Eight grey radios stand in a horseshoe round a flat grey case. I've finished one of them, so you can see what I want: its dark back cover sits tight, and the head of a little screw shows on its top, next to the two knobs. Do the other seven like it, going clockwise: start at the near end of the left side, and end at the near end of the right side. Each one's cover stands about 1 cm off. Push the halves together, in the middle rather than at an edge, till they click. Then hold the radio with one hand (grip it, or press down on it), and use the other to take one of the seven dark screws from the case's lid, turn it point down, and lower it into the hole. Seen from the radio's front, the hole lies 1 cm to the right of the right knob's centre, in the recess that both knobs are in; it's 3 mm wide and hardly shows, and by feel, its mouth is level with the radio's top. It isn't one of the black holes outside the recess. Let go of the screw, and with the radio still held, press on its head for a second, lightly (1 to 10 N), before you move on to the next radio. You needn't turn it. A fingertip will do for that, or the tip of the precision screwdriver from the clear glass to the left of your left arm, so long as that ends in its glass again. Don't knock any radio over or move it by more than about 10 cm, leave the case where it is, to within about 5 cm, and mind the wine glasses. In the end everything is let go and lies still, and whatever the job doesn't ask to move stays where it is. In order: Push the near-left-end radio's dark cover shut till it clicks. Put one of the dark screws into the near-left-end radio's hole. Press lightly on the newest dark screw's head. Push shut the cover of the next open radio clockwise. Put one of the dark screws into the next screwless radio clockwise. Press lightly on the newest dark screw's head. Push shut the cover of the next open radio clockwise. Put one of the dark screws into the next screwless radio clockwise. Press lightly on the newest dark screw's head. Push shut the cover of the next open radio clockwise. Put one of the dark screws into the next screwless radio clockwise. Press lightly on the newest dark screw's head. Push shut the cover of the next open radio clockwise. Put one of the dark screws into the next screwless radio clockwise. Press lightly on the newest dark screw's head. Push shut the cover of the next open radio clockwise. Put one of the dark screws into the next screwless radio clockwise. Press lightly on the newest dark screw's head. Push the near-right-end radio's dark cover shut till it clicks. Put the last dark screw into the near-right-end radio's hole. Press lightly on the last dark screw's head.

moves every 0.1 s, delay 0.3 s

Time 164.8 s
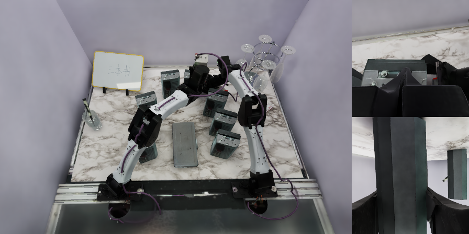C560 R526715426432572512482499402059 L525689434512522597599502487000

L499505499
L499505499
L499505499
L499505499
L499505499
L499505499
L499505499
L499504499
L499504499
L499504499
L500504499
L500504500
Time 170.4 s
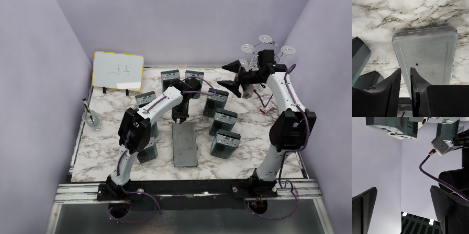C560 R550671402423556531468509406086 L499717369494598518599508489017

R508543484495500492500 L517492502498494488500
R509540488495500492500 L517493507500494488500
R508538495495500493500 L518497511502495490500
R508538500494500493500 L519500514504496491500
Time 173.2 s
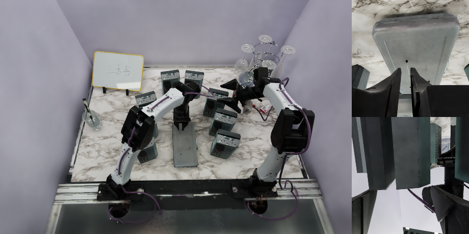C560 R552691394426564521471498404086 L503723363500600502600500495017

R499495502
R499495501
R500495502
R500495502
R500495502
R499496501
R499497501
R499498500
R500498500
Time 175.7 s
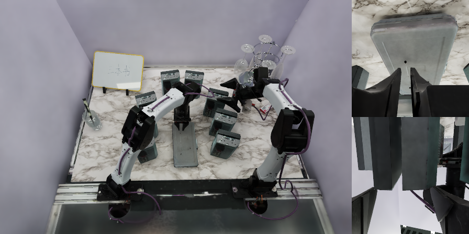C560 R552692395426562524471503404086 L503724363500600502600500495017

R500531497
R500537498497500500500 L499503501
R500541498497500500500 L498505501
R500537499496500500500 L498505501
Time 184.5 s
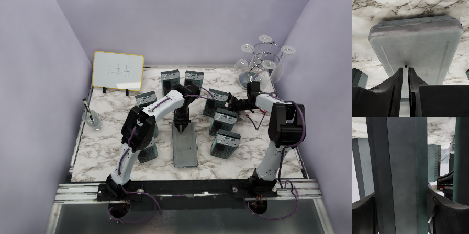C560 R552714393425562522471499404059 L503727362500600502600500495012

L500509501
L500508502
L500508501
L500507501
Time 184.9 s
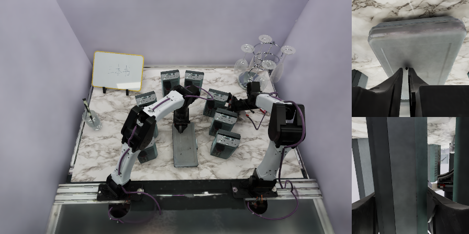C560 R552714393425562522471499404059 L503728362500600502600501495012

L500506501
L499504501
L499503500
L499503500
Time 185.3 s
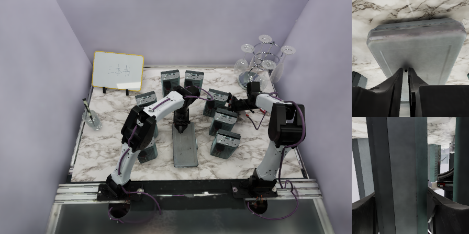C560 R552714393425562522471499404059 L503729362500600502600500495012

L499503499
L499503499
L499502499
L499503499
L500502499
L500502499
L500502500
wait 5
L500501500500500501495
L500501500500500501495
L499501500500500501495
hold
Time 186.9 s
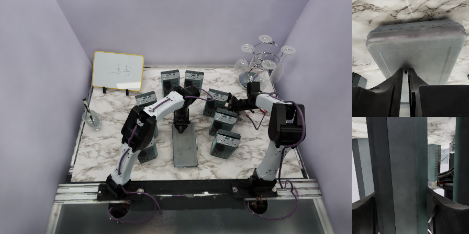C560 R552714393425562522471499404059 L503729362500600502600500495011

L498501501
hold
hold
hold
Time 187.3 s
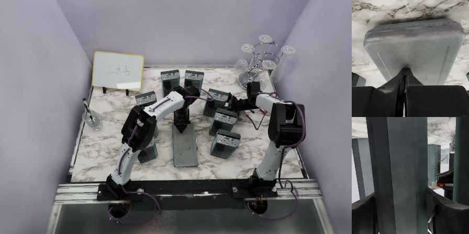C560 R552714393425562522471499404059 L504729362501600501600499495003

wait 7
L498495500
R500501500 L499488500
L503480506509501499500
L508471511517501496500
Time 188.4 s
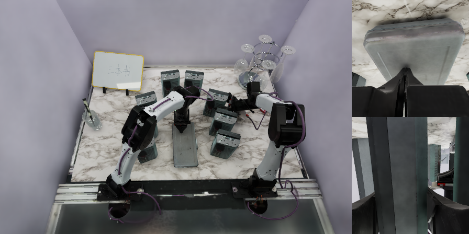C560 R552714393425562522471499404059 L504729362501600501600499495003

L514462516524502493500
L518454521530502491500
L525447526533502488500
L528445529535502486500
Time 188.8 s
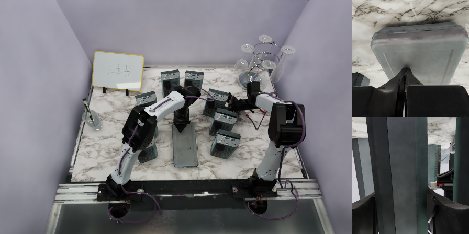C560 R552714393425562522471499404059 L502729363496600506600505494003

L529448529535502486500
L529450529534502486500
L531450530535502486500
L532447531535503485500
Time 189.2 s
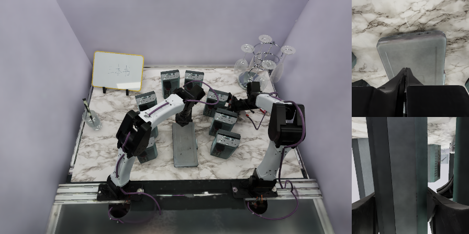C560 R552714393425562522471499404059 L505720370499595532599504491003

L534442530536503485500
L535436529537504484500
L538429527537504484500
L538425525536504484500
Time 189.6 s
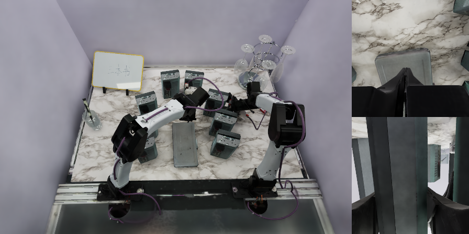C560 R552714393425562522471499404059 L511713377503583555599504490003

L531433519528503485500
L523442514521502487500
L522440512521502488500
L527433512523502488500
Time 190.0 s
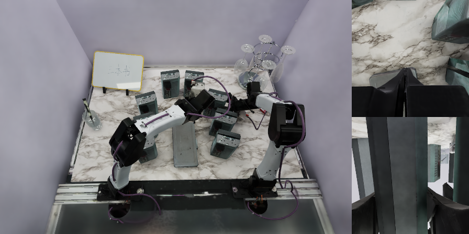C560 R552714394425562522471499404059 L519703384509565576599502486003

L532428511525503487500
L540424512525503487500
L532434511520502487500
L535437513519502488500
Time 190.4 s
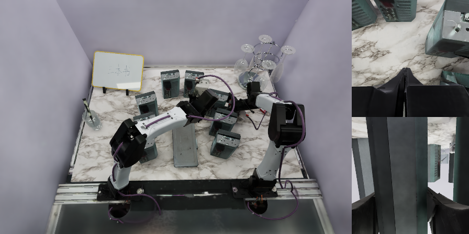C560 R552714394425562522471499404059 L523696387510553584599503486003

L532449511516502490500
L541460511516502492500
L549466510515502493500
L550469508514502493500
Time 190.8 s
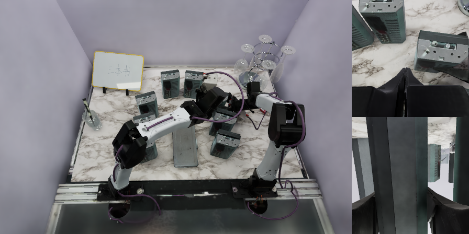C560 R552714394425562522471499404059 L531683390513539591599501486003

L547477509512501493500
L539482508510501493500
L533483508509500493500
L529483507508500493500
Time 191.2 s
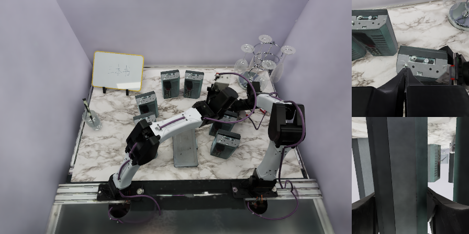C560 R552714394425562522471499404059 L543682394512530595599504486003

L523477504508501492500
L517476502506502492500
L512476501505502492500
L510475502505502491500
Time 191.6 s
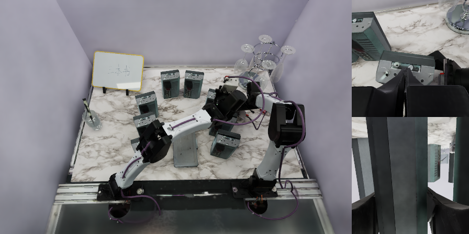C560 R552714394425562522471499404059 L550686397509526596599507488003

L510478502504502492500
L510479502504503492500
L510480502504503492500
L509481503504503492500
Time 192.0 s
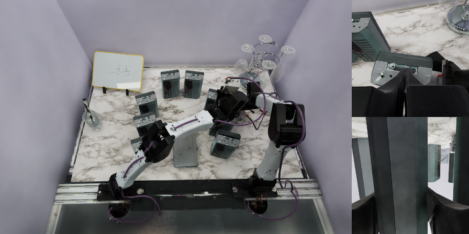C560 R552714394425562522472499404059 L551687398508526596599509489003

L509481503504503492500
L509483503503502493500
L509485503503502493500
L508486503503502493500
